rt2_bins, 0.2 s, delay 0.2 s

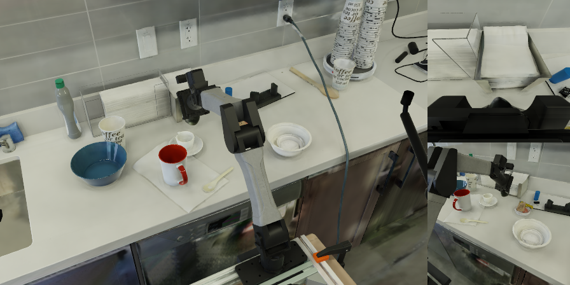R 607 -25 50, 77 -3 -64, -4 -100 0, 45. Camera -475 401 921, 68 -33 -65, -44 -90 -1

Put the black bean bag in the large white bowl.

0 108 114 130 129 126 120 121
